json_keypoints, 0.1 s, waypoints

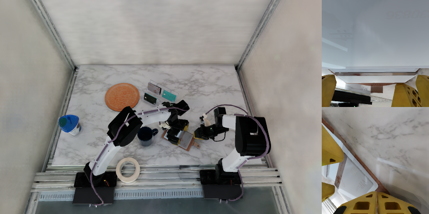R 220 -206 13, 2 65 -76, 2 -76 -65, 0. L 218 -130 20, -26 -40 -88, 85 -53 -1, 84. Camera -160 16 970, 51 -3 -86, -2 -100 2
{"right": {"points": [216.8, -283.6, 103.7, 219.6, -198.0, 19.0, 219.9, -213.3, 6.0]}, "left": {"points": [249.4, -82.2, 125.7, 262.5, -157.7, 19.7, 173.8, -103.0, 20.9]}}

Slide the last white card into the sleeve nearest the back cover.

{"right": {"points": [215.1, -282.3, 101.3, 216.1, -198.5, 14.8, 216.3, -213.9, 2.2]}, "left": {"points": [246.0, -83.9, 127.4, 259.6, -157.1, 21.1, 174.6, -107.1, 21.6]}}
